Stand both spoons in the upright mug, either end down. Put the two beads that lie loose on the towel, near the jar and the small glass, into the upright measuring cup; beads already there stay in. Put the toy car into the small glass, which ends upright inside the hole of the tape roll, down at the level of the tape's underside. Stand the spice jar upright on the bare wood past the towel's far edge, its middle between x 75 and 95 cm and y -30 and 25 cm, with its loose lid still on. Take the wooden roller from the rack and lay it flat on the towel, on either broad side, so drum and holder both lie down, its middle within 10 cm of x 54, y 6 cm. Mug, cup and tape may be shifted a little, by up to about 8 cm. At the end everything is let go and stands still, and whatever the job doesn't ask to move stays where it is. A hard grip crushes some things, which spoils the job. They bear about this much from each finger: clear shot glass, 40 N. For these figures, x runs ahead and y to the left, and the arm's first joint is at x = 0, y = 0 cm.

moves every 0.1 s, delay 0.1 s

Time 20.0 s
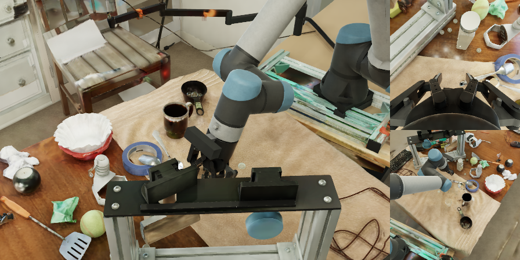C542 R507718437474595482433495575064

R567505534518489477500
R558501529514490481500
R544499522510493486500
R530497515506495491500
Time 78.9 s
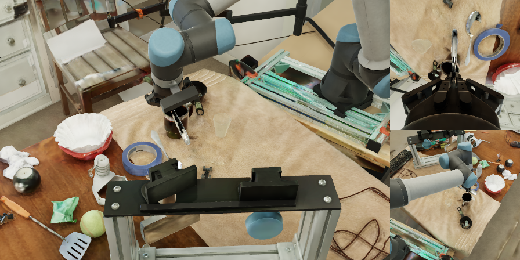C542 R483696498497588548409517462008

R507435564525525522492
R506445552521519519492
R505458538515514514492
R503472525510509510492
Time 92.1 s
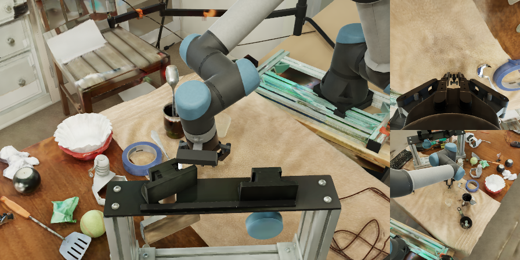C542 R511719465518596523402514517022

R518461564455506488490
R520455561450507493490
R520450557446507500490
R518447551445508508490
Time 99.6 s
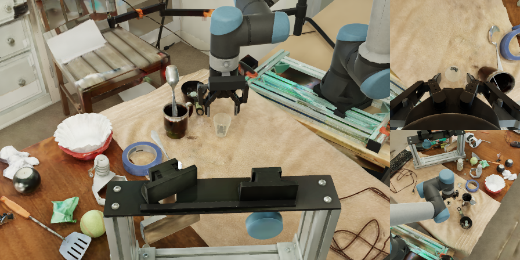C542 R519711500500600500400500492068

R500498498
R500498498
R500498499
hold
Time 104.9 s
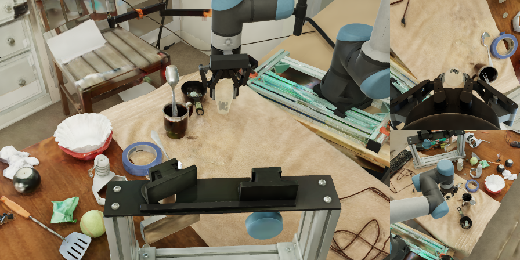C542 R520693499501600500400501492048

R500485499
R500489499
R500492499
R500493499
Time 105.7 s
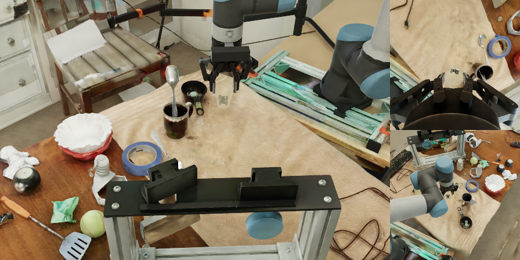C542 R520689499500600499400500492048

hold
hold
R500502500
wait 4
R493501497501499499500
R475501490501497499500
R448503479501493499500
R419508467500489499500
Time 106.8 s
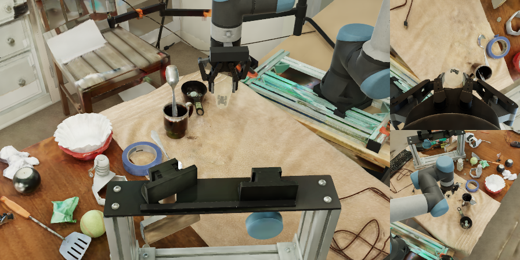C542 R517689498500600500400500491048

R394518454500486499500
R379530444500484500500
R403528454500487500500
R403538450500487500500
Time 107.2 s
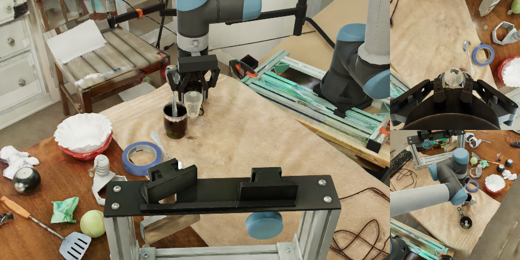C542 R492692488500600500402500480048

R410545450500487499500
R417549452500488499500
R433544459500490499500
R455534471500493499500
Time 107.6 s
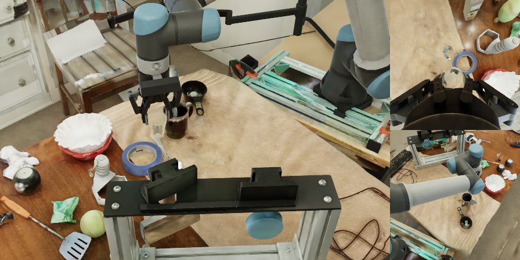C542 R471701477500600500405499470048

R474523482500496499500
R487514490
R494509495
R497506497
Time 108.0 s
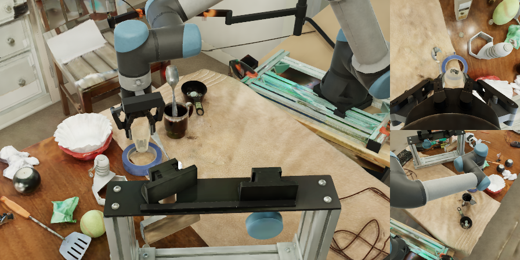C542 R465706473500600500406500467048

R499505498
R500504499
R500503499
hold
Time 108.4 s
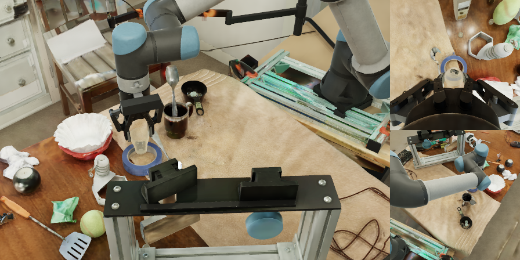C542 R465707472500600500406500467048

hold
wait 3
R500505500
R500511500
R500516500
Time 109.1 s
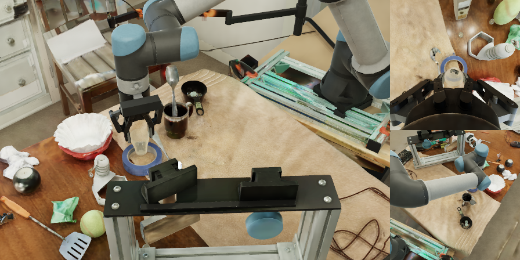C542 R465708472501600500406500467048

R500520500
R501521500
R501520500
R501516500
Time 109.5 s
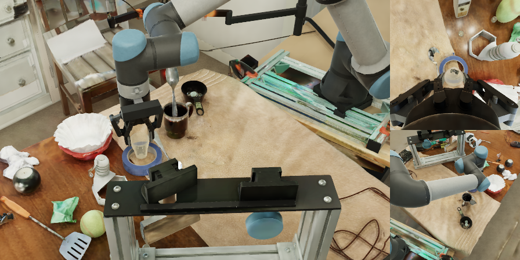C542 R464711472500600500406500467048

R501513500
R501512500
R501510500
R501508500
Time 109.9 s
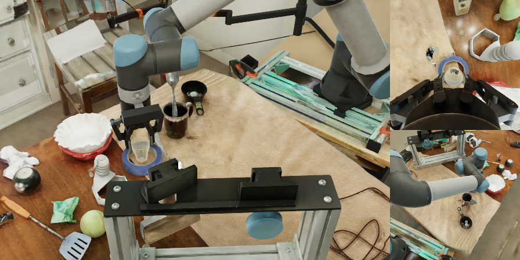C542 R464715472500600500406500467048

R501506500
R501504500
R501503500500500500520
R500503500500500500520
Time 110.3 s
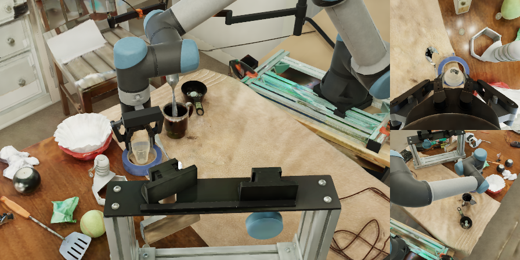C542 R465716472500600500406500467048

R500502500500500500520
R500501500500500500520
R500494500500500500510
R500488500
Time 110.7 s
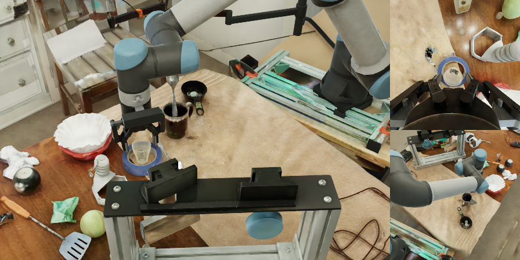C542 R465716472500600500406500467067

R500482500
R499476500
R499472500
R498474500
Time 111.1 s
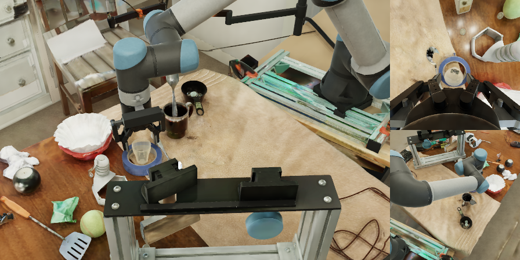C542 R465716472502600500406502467068

R498477500
R498481500
R497483500
R498486500
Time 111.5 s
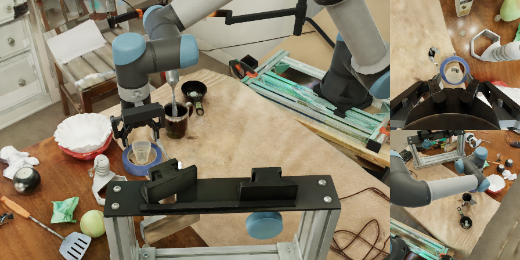C542 R465712472502600500406502467068

R498490500
R498494500
hold
hold
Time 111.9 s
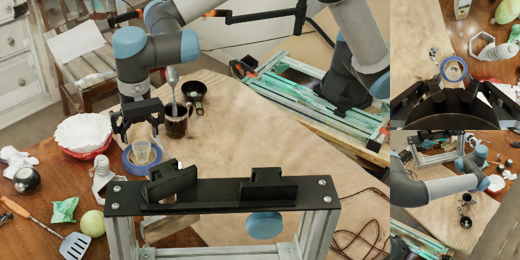C542 R465709472500600500406500467068

R500503500
R501504500
R501504500
R501504500
R501504500
R501504501
R501503501
R501503500
R500503500
R500502500
R500502500
R513504496501498500500
R543509487501494500500
R572514480500490500500
R581511478500489500500
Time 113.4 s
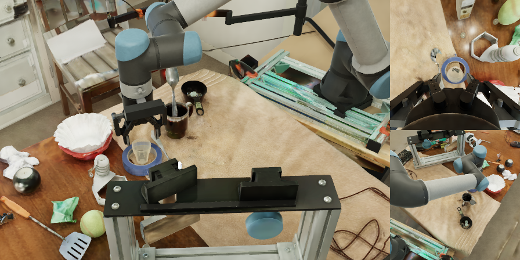C542 R470712470501600500407501464068

R565506483500491501500
R544500489500494501500
R524496493500497502500
R512494496
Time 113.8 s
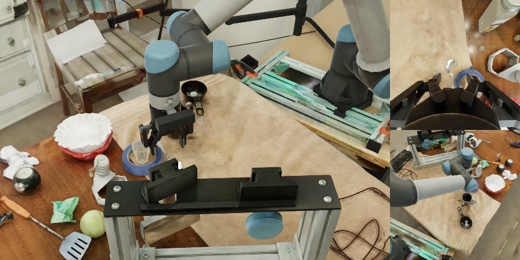C542 R485715467502600500409502458068

R505492497
R502492498
R500492498
R500494499
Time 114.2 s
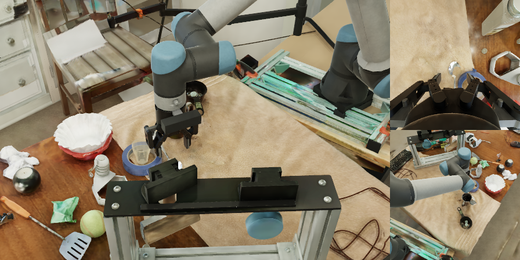C542 R487714466501600501409501458068

R499496500
hold
hold
hold
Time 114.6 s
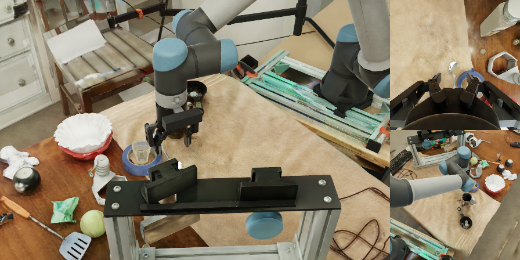C542 R487713466499600500409500457068

hold
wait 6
R500502500500500499487
R500502500500500499487
R500502500500500499487
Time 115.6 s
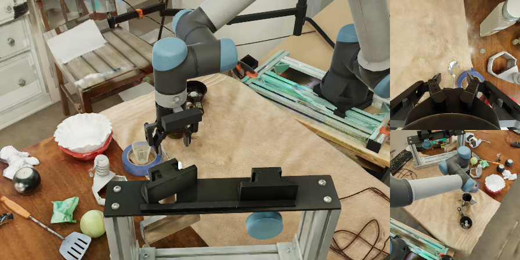C542 R486712466499600500409500458068

R501502500
R501508499
R501514499
R500520499
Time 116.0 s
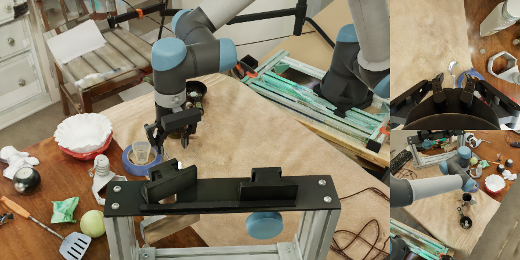C542 R486713466500600500409500458055

R500523498
R501525498
R501526498
R501523498
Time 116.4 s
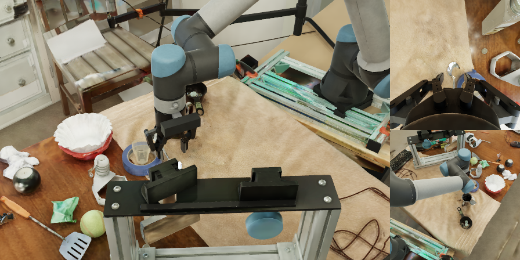C542 R486717466500600500409500458055

R502524498
R502524498
R502524499
R502520499
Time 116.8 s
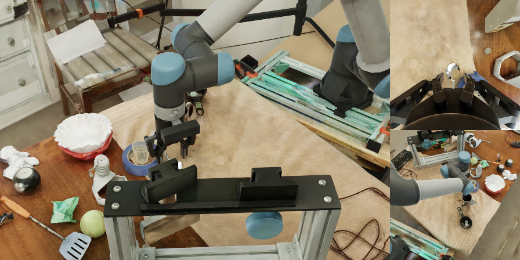C542 R486723466500600500409500458055

R503517499
R503514499
R503510499
R502508499
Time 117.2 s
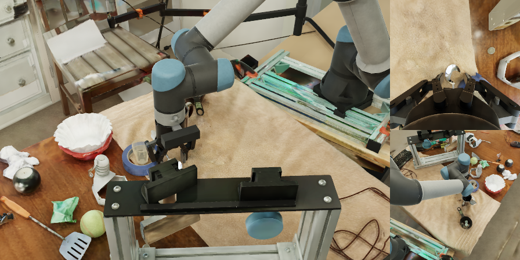C542 R486726466500600500409500458055

R502506499
R502504499
R502503499500499500460
R502503499500499500460
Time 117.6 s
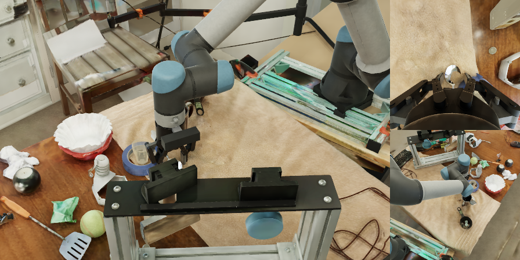C542 R486727466500600500409500458055

R502502499500499500460
R502502499
R502501499500500500460
R502499499500500500460
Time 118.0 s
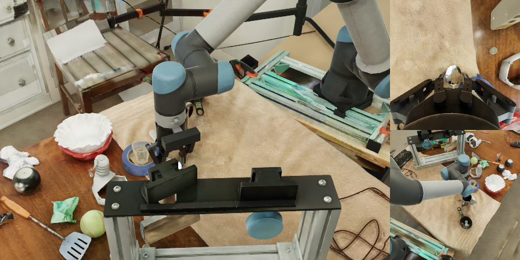C542 R486728466500600500410500457042

R502493499500500500460
R502487499500500500460
R502481499
R502475499
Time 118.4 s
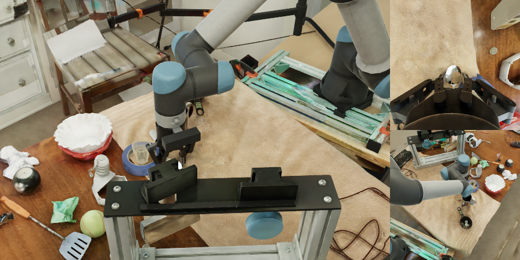C542 R486728466501600500410501457042

R500470499
R499467498
R498467498
R498472498
